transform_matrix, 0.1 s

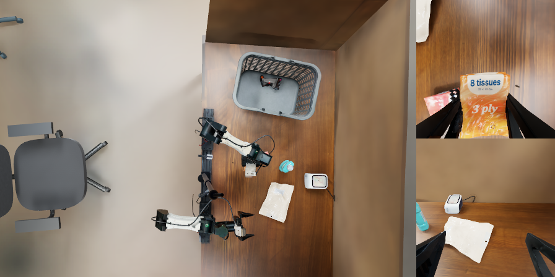R 248 -247 185, 100 7 -6, 7 -100 -3, 104. L 237 77 116, 2 -42 -91, -100 0 -3, 52. Camera -56 186 2009, 3 2 -100, 100 3 3
right matrix: 0.062 0.069 0.996 0.248 -0.024 -0.997 0.071 -0.247 0.998 -0.028 -0.060 0.185; gripper: 0.104
left matrix: -0.015 -1.000 0.025 0.237 -0.907 0.003 -0.421 0.077 0.421 -0.029 -0.907 0.116; gripper: 0.052

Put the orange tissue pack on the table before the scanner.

right matrix: 0.061 0.070 0.996 0.248 -0.024 -0.997 0.071 -0.246 0.998 -0.028 -0.059 0.185
left matrix: -0.032 -0.999 -0.013 0.223 -0.910 0.035 -0.414 0.063 0.414 -0.002 -0.910 0.079; gripper: 0.045
